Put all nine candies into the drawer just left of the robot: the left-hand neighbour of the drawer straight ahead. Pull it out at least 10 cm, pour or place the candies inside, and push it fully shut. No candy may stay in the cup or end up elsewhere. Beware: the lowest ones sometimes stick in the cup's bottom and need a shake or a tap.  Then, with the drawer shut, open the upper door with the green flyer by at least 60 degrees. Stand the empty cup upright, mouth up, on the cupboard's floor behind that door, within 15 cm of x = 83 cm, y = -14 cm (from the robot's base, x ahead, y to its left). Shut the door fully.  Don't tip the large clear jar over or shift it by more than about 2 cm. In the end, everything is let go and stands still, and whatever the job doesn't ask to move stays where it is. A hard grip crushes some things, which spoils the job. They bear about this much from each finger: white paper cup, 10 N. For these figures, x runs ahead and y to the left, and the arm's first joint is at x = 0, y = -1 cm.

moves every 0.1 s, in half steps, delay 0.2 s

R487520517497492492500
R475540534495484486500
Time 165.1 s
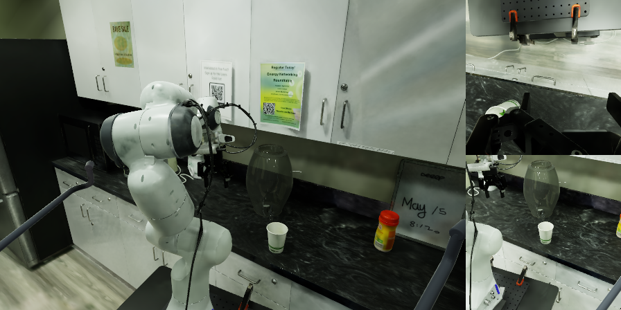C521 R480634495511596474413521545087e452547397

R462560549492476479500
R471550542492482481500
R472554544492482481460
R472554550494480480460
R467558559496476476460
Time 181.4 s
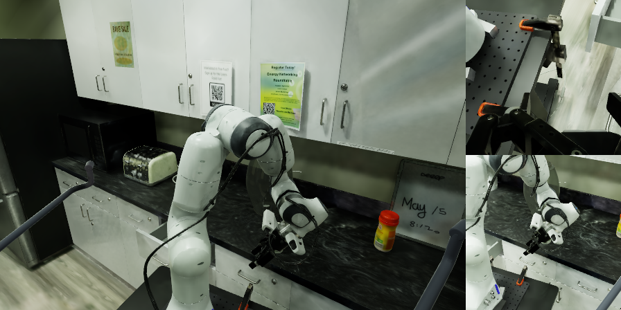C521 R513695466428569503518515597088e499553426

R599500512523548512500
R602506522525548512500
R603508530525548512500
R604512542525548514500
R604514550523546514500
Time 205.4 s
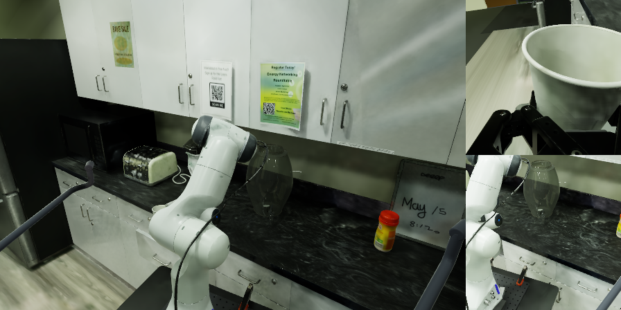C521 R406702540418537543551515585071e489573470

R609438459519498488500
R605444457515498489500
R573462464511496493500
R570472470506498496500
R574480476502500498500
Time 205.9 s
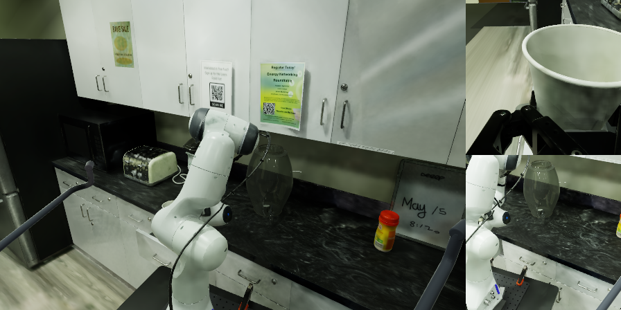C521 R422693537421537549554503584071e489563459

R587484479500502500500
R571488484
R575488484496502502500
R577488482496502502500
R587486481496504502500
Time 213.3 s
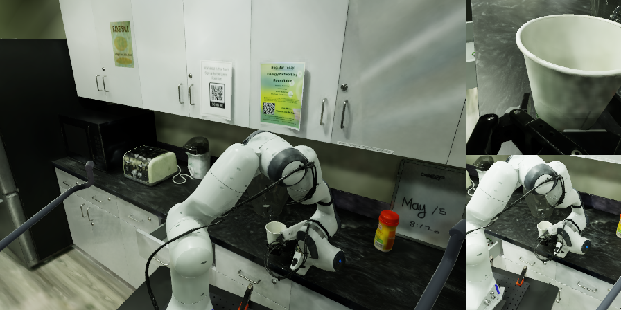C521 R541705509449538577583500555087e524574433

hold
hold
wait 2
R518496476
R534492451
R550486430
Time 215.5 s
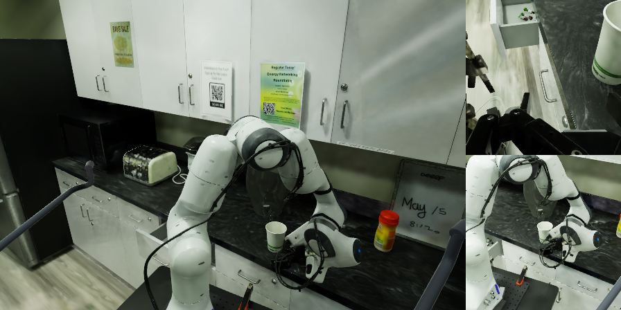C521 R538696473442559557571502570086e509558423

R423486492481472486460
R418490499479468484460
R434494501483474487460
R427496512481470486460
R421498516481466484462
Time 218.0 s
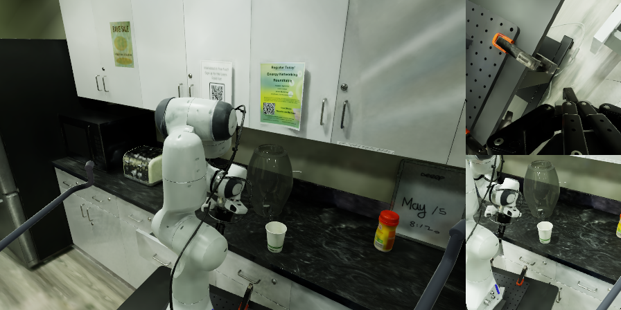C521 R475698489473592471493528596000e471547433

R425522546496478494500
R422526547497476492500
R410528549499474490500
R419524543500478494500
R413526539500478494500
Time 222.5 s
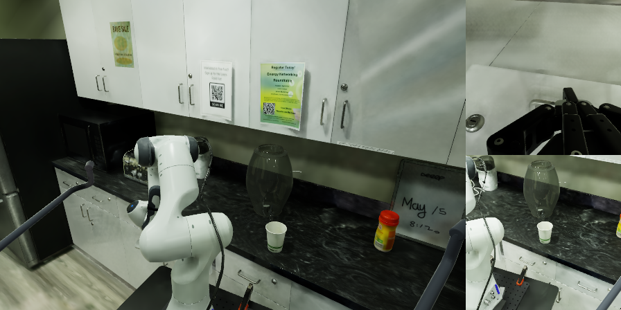C521 R425745538543588521422524558000e439588480

R524522542496494496500
R521522538496492496500
R519522537496492496500
R519522537496494496500
R521522538496494498500
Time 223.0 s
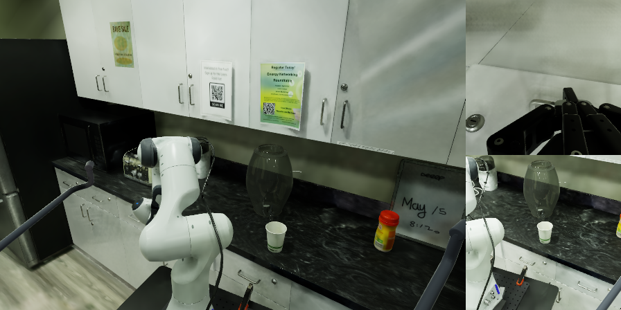C521 R428745543543588522422524558000e441589482

R519522537496494498500
R517522533496494498500
R514522527496494496500
R510522523496494496500
R510522523496494496500
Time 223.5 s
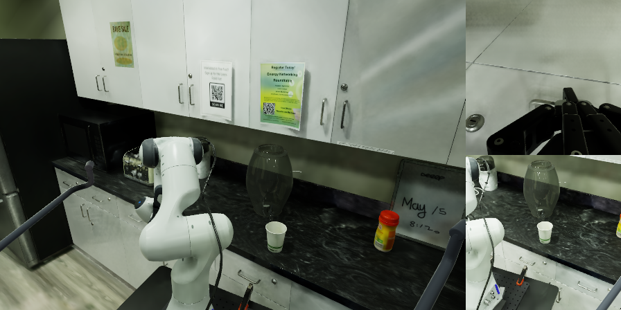C521 R430745546543588522422524558000e442590483

R512520523498496496500
R512516519
R511512517
R509504513
R509498511
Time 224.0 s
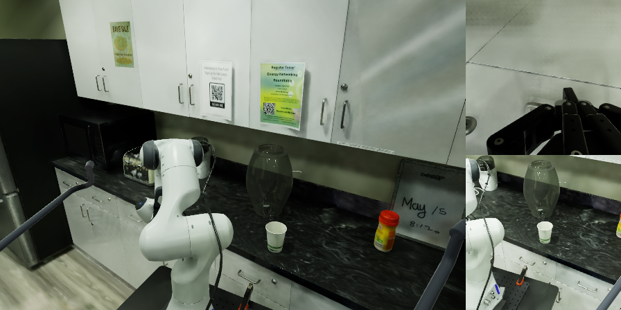C521 R430747547543588521421525556000e442592484

R509496509
R509494509
R509494509
R509492509
R509492509
R509492509
R509492509
R509492509
R509492509
R490458481
R474422454
R481378439500500498500
R492340424
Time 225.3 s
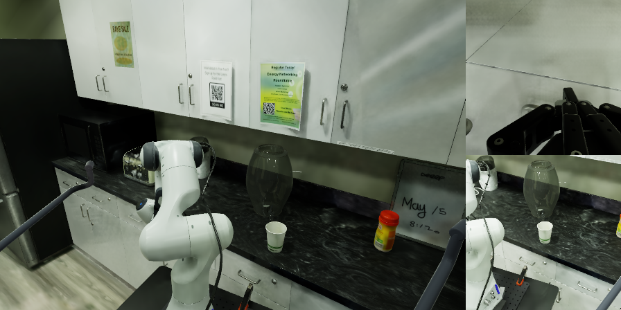C521 R430748548542588521420525555000e442592483

R504362427
R528360421494500495500
R545366410492502495500
R561362409490502495500
R549394418492502497500
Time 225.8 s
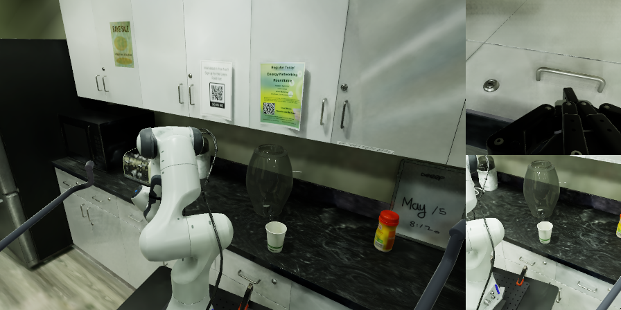C521 R429727546543587524420524555000e445577475

R558390421494502496500
R566388424494502496500
R581378429494502496500
R593368438496502496540
R600366444498502498540
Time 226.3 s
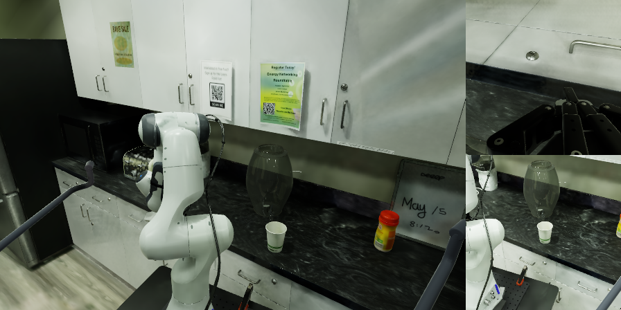C521 R440707542545587522421527555000e452562462

R604370447498502498540
R604378451498502498532
R607384455500502500523
R605390459500502500514
R603394462502502502506
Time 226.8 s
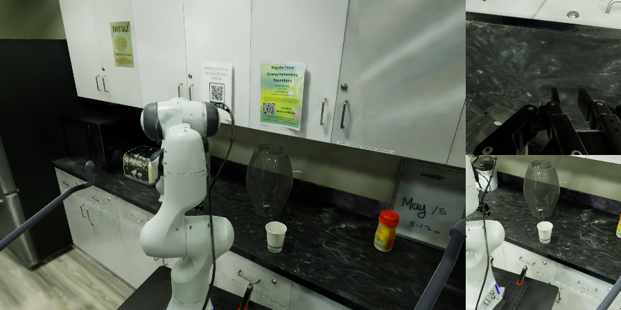C521 R459682543546586523422526556033e460551444

R601398464
R599402464504500504500
R598406466504500506500
R593408464506500505500
R592410466507498507500
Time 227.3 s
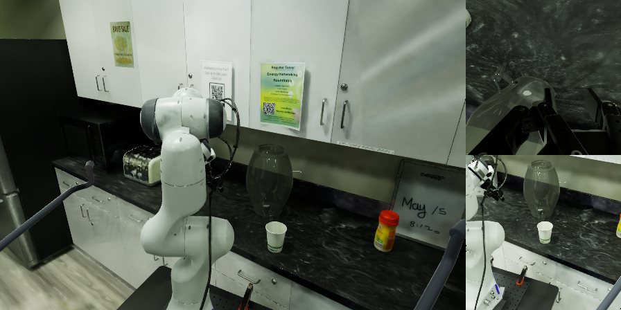C521 R482660545547585526423525558043e465546427

R590412467509496507500
R588414467509496507500
R588414467509496507500
R586414469511496507500
R586412471511496507500
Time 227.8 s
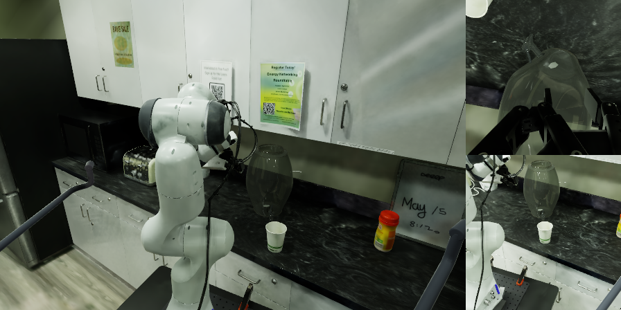C521 R505639544545584530422520560043e467544414

R586412473512496505500
R584412473512494505500
R584412473512494505500
R582414471514494505500
R582412471514494505500e499506460
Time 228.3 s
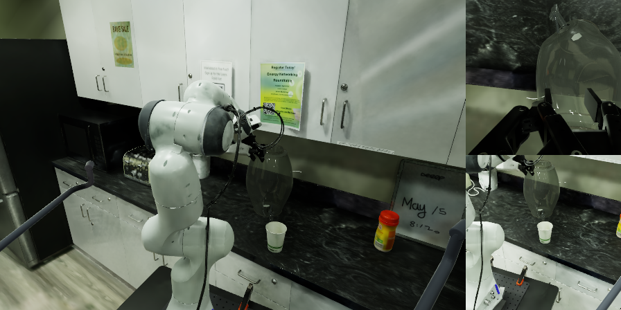C521 R525621541544582537422515560043e469545404

R580412471516494503500e499506464
R580412471516494503500
R578412472518494501500
R578412472518494501500
R578410472518492501500
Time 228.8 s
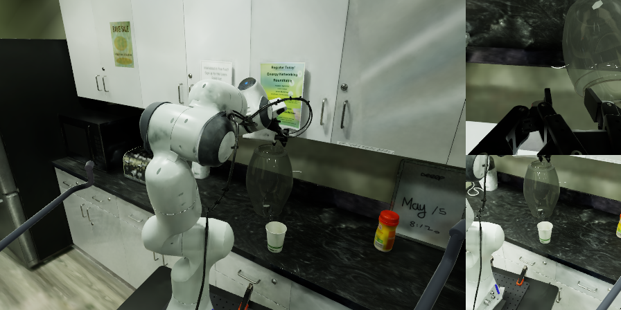C521 R548599534544577547420509560043e471546396

R576410474520492500500
R572410476520492498500
R572412476522492498500
R570412476522492498500
R572412476522492496500
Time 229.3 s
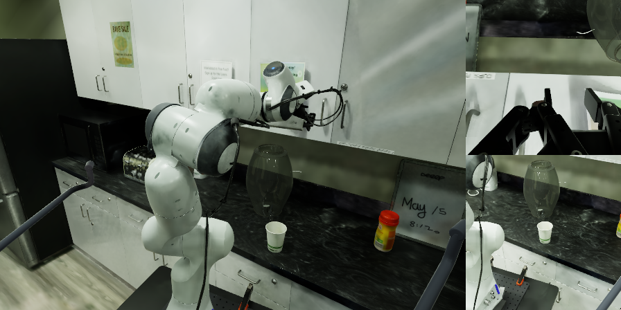C521 R569578525546569556420505560043e474548392

R541444491516494499500
R509474507508494501500
R482500524504494504500
R470512531502494506500
R470516529502494506500
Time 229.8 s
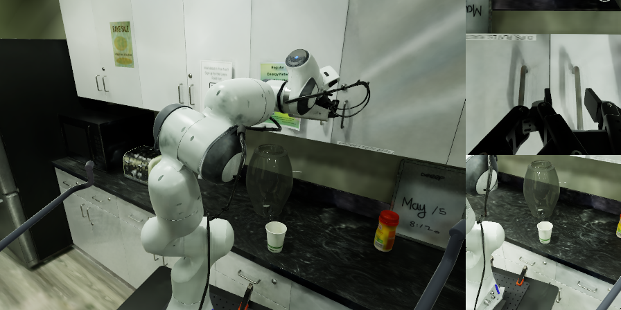C521 R584564518548561563420502559043e478549389

R474516526502494506500
R480516520500496504500
R487516511
R492512505
R496508500
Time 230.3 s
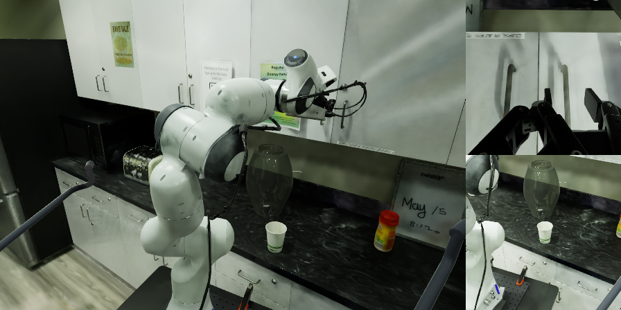C521 R581564521546561565418500558043e478549390

R498502498
hold
hold
hold
hold
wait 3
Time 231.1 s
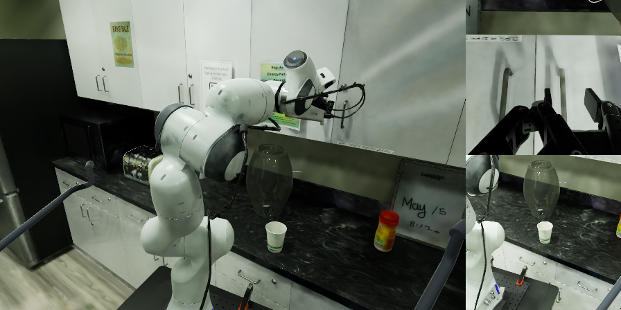C521 R580565522545562565418500557043e478549390

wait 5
R516500525
R534500549
R534498551
R534494549
R529488540
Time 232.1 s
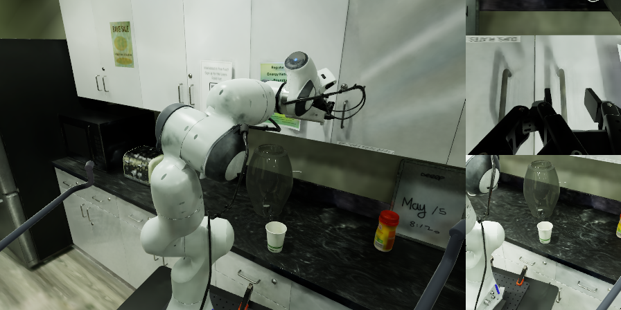C521 R581566523544561565418499557043e479549391

R522486528
R518486521
R513486515500500498460
R511488513500500498460
R511488513500500498460
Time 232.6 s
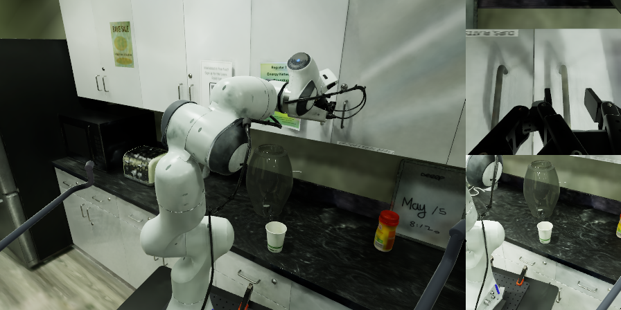C521 R584567527545562565418499557042e480547397

R509490513498500500469
R507494509498500500478
R502498506498500500487
R496498502498500500491
R496498502498500500491
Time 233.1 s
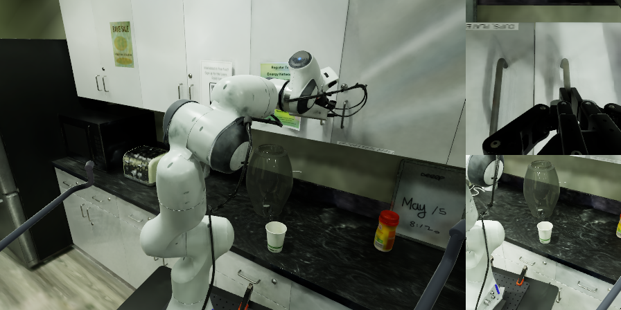C521 R585565529545561565418499557009e481547398

R496498502498500500491
R496498502
R496498502
R496498502
R496498502
R476498480498504500491
R456498457498510500491
R456500457500510500491
R437500441502512500491
R422498428504512502491
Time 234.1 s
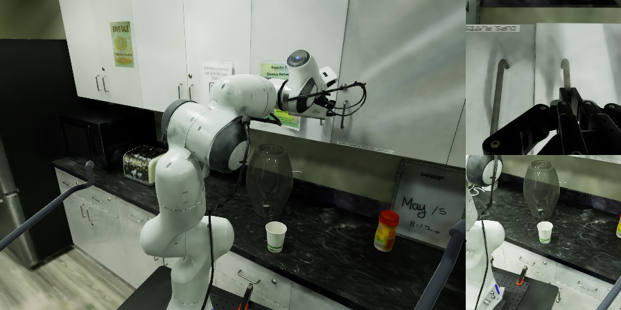C521 R584565527547562563419501559009e480547397

R418498424504512502491
R403498418504512502491
R395498416504514500491
R387498415504516500491
R406498431504512498491
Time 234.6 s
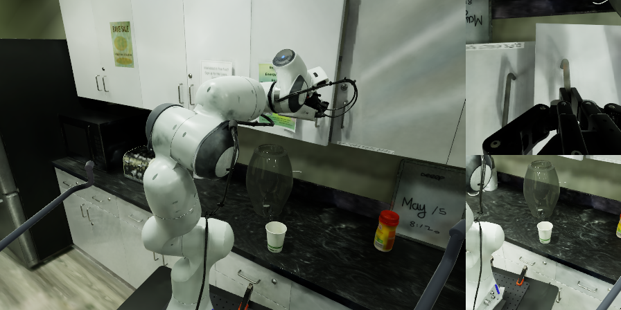C521 R577565519551563558425500566009e473548390

R402498436504510498491
R399498440504512498491
R389498437504516496491
R406498449504512496491
R400498452506512496491
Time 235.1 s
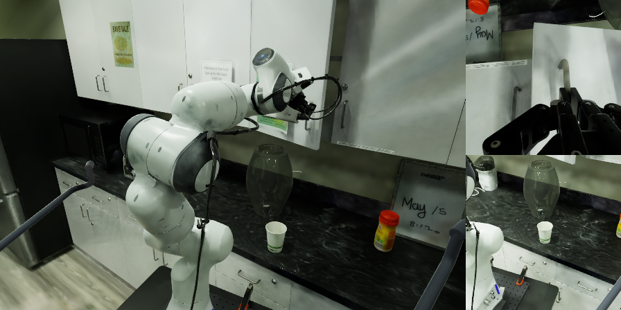C521 R565565510555564554430500571008e464551380

R394498454505512494491
R386498453505516494491
R403498462504512494491
R397498466505512492491
R395498470505514492491
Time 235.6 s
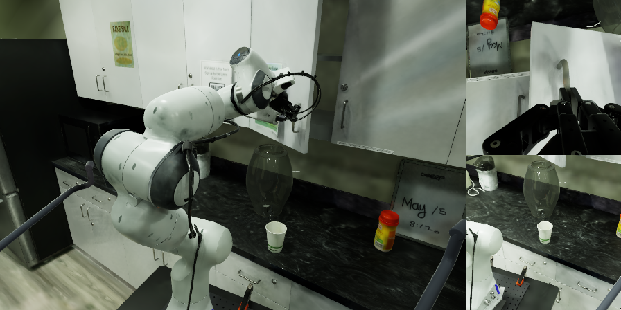C521 R551565502559565549437499577008e454556372

R387498469505516492491
R408498477505512492491
R404498482505512492491e436542473
R403498486505514492491e436540477
R393498487505516494491
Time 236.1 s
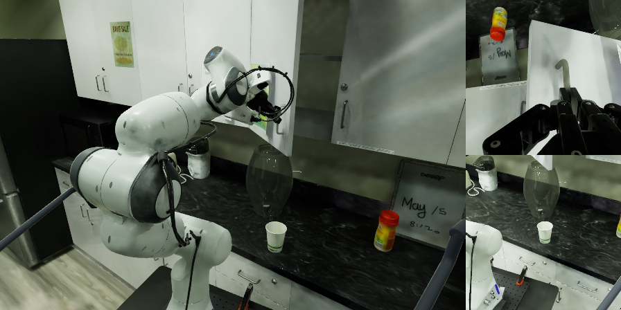C521 R537565497562565544443500582008e446561367

R411498489505514494491
R407498494505512494491
R405498498507514493491
R398498500507516493491
R420498501505514494491
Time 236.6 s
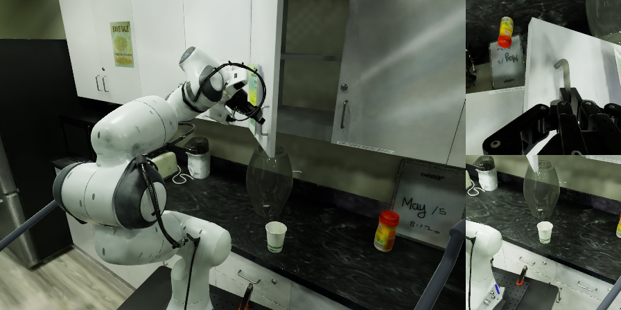C521 R521565495566564538450501587008e439566364

R418498505505514494491
R418498509506516496491
R411498511504520496491
R431498510504516496491
R429498514504518496491
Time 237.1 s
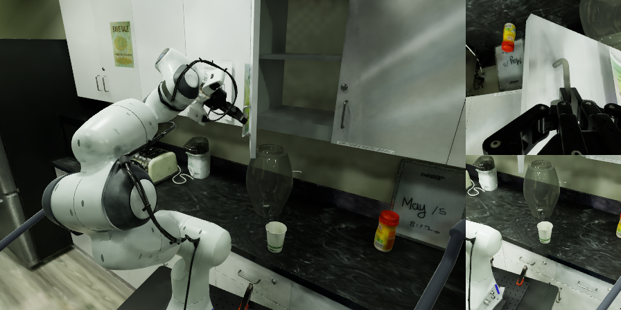C521 R505565495570563534456500590008e434568364

R429498518502520498491
R425498520502522498491
R439498517502520498491
R445498517502518496491
R455498516502518496491
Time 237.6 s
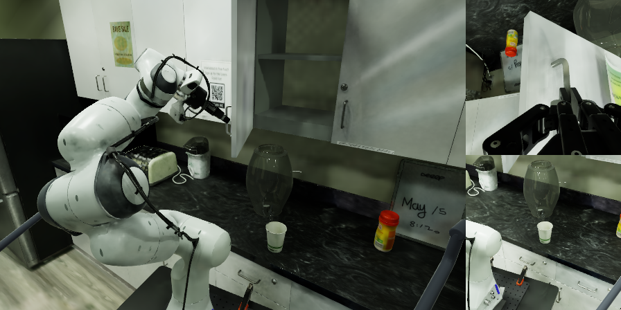C521 R490565498572563529462500593008e430568367

R463498513502516498491
R467498511502516498491
R475498508502514498491
R480498506502514496491
R482498505502512496491
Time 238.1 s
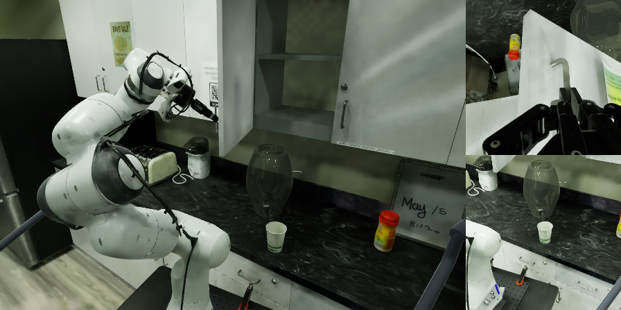C521 R481565502573563526467500594008e427566372

R484498503502512496491
R484498503502512496491
R488498501502512496491
R490498501502512496491
R492498499502512496491
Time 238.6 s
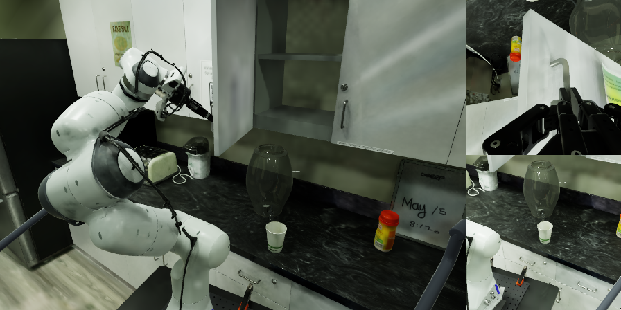C521 R478565503574563524469500595008e427565374

R496498498502510496525
R498498496502510496525
R500498496504510496524
R505504492502510496515
R509508491500512496506
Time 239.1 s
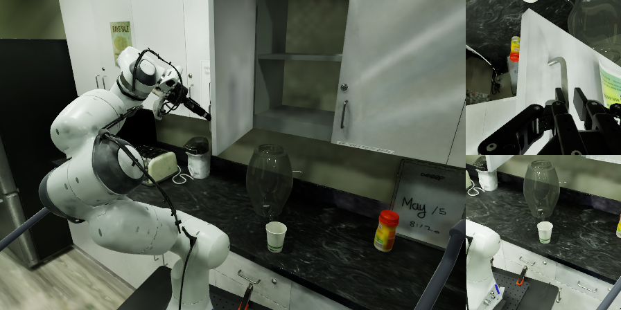C521 R475564504574563524470500595022e426564376

R511510491500512496500
R511510491502510496500
R509506493502508496500
R505502494
R503500492
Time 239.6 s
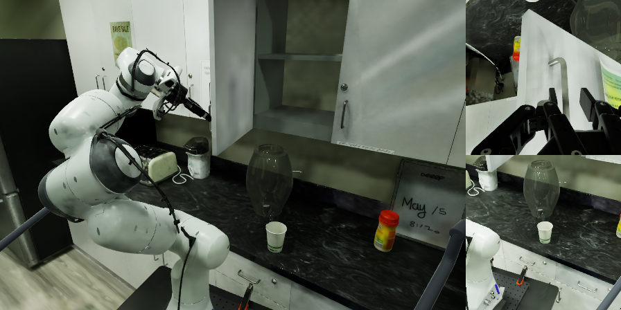C521 R475565504575562521473500596033e425564377

R501500492
R502500494
R502500496
R504502498
R502504500
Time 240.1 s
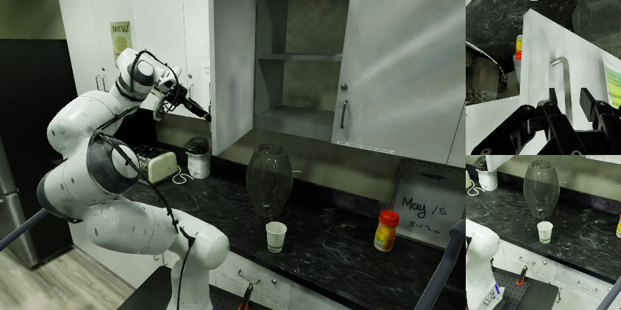C521 R476565503576561520475499597033e424565377

hold
hold
hold
hold
hold
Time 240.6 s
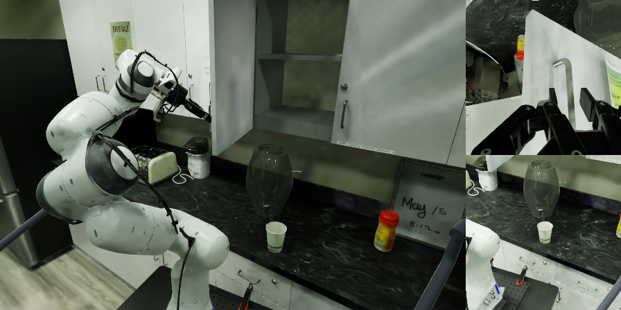C521 R476565503576561520475500597033e423565377

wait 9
R481486486498500504500
R458472471498502506500
R438460457499502508500
R438476433495506516500
R447498414494508525500
R458520403492510531500
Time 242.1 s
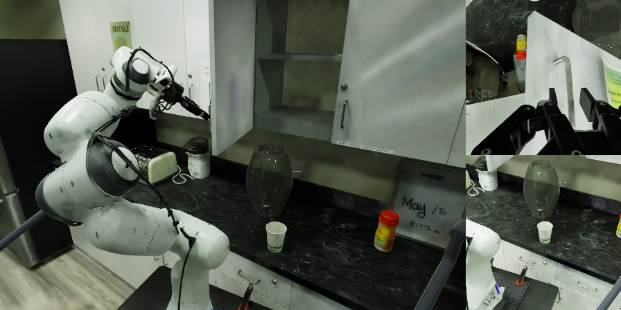C521 R473563501576561521474499597033e424566376

R472520422494508529500
R479526419492506531500
R485536415493508535500
R488544405491508539500
R490536427492506529500
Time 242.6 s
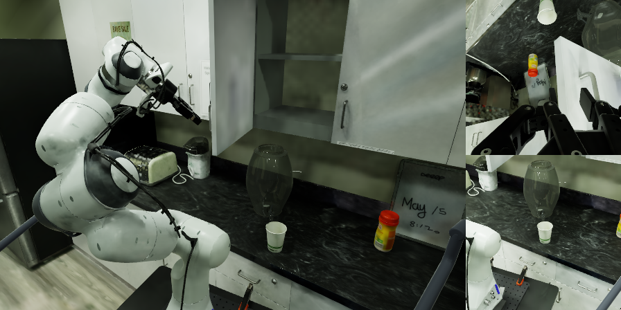C521 R467564487568572515480498598033e425569370

R496540426493506533500
R502548422491508537500
R504548425491508537500
R516552424491510541500
R522556426492510545500
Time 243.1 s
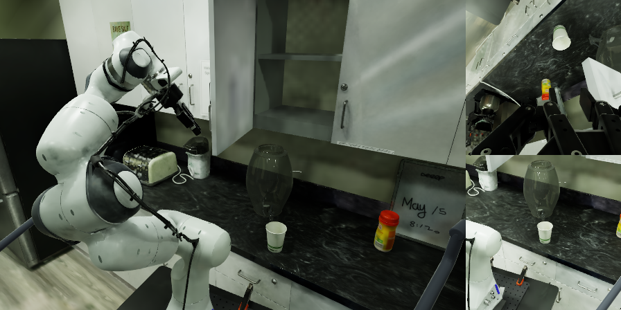C521 R468569475556582510486498599033e428571365

R517548438493508539500
R524550446493510543540
R528554450494512547540
R521546458495508539540
R529548464495510543540
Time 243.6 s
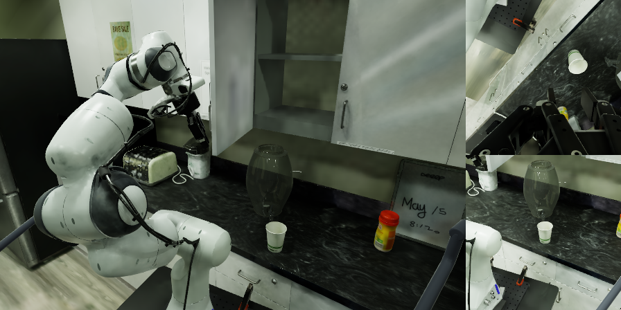C521 R476578463536593502495499600040e431572361

R536550469498512544534
R528542476497510538525
R537546483497512540517
R541548491499514542508
R538542495499514540500
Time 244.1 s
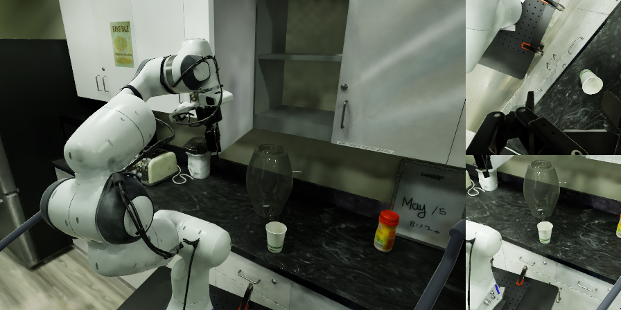C521 R485588458514599499504500600084e434571361

R546546504501514540500
R551548514505514540500
R552548518505514538500
R554550522507514540500
R554552526507516540500
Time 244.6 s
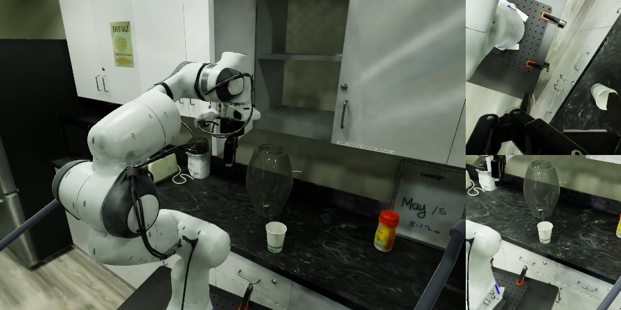C521 R495597456493600498513503599088e438566364

R559554529507516540500
R559556533509516537500
R559558537509516537500
R559558539509518537500
R545542532508514529500
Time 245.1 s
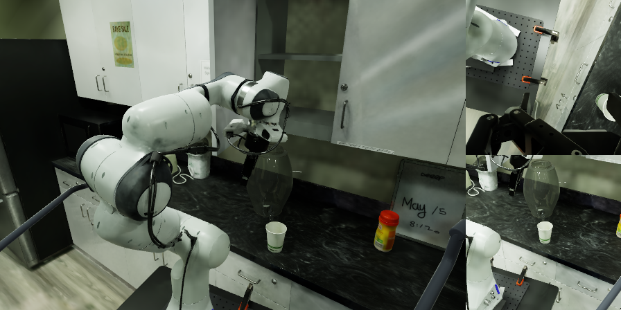C521 R506609460473596503522503598088e445558372

R545544532510514527500
R547544534510514527500
R551550538512516529500
R545538530512514525500
R547544532512516525500
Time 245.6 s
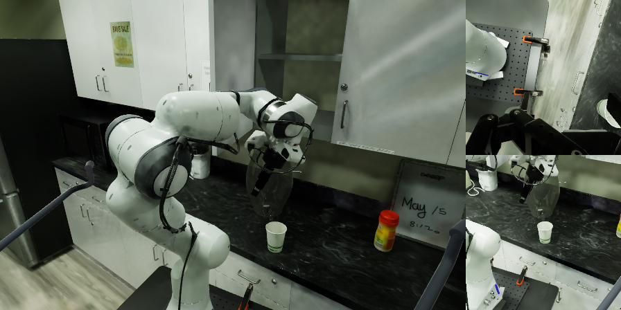C521 R515621465458590509530504595088e453552381

R549546536512516525500
R555552538514518527500
R549540532512516521500
R553544532512516521500
R557546533514518521500
